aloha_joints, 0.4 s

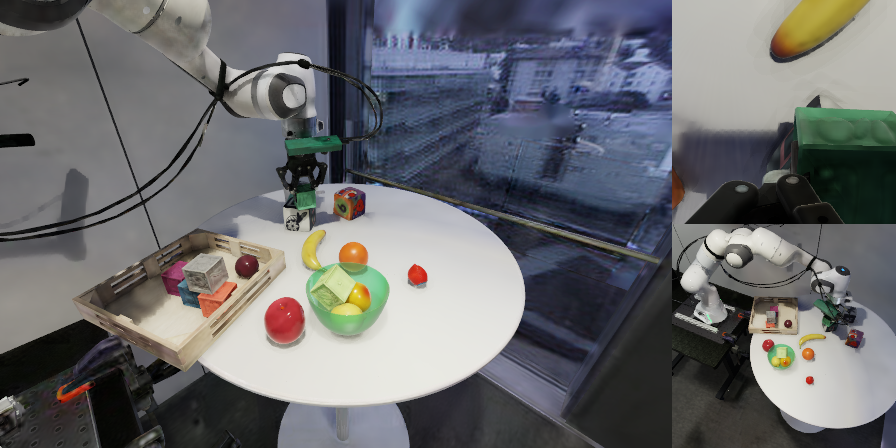R joints 13 41 2 -81 -2 123 -52, 704 179 112, 0 -2 -100, -93 37 -1, 45. Camera 260 -417 429, 60 64 -48, 72 -69 -1
[0.221, 0.719, 0.037, -1.421, -0.032, 2.146, -0.908, 0.51]

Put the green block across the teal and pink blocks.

[0.220, 0.699, 0.038, -1.436, -0.029, 2.141, -0.909, 0.06]
